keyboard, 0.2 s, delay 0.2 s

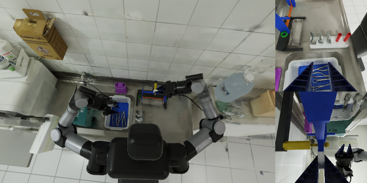R 137 901 358, -79 61 9, -11 1 -99, 12. L -131 957 235, 73 68 -11, -14 -1 -99, 33. Camera 1326, 1 93 37, 100 -1 0

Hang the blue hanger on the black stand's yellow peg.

R> x12
